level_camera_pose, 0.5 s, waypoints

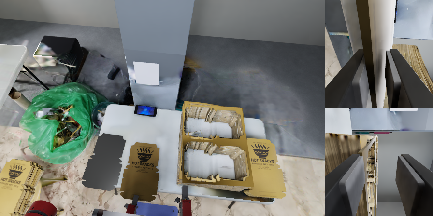R 147 1167 152, 3 1 100, 0 -100 1, 30. L -132 1382 123, 23 23 95, 5 -97 22, 14. Camera 1398, 2 87 49, 100 -2 0
R537792288503501600500400501030 L467846281523523595505403522014

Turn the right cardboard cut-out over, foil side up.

R537792288503499600501400499030 L463844281512524596503403524013
